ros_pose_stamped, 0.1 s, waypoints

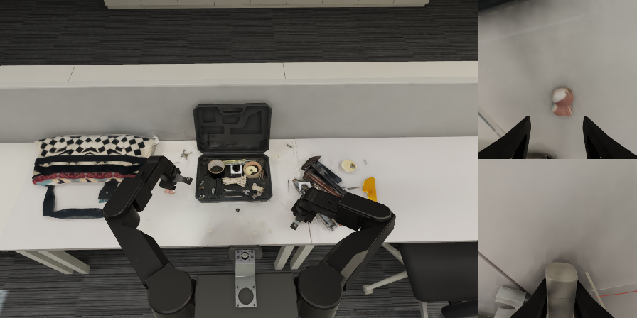R 391 -283 5, 1 0 -100, 60 80 0, 22. L 541 315 78, 11 0 -99, -97 23 -11, 47. Camera -128 25 1306, 55 -2 -84, -2 -100 1
right_pose: {position: {x: 0.3909, y: -0.2828, z: 0.0054}, orientation: {x: 0.319, y: 0.948, z: 0.000, w: 0.004}}
right_gripper: {position: 0.0219}
left_pose: {position: {x: 0.5413, y: 0.3151, z: 0.0778}, orientation: {x: -0.619, y: 0.783, z: -0.037, w: 0.043}}
left_gripper: {position: 0.0473}

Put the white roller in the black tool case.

right_pose: {position: {x: 0.3905, y: -0.2826, z: 0.0046}, orientation: {x: 0.317, y: 0.948, z: -0.001, w: 0.000}}
right_gripper: {position: 0.0000}
left_pose: {position: {x: 0.5400, y: 0.3340, z: 0.0655}, orientation: {x: -0.617, y: 0.785, z: -0.021, w: 0.048}}
left_gripper: {position: 0.0527}
